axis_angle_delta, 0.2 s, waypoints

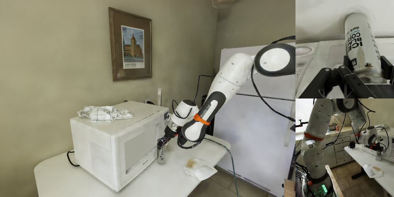R 685 67 121, 47 4 -88, -10 99 0, 56. Camera 188 700 608, 68 -70 -23, -72 -70 -1

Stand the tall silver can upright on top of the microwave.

position: -1.1 -0.2 4.2; rotation: 0.14 0.92 -0.37 0.1; gripper: 5.6
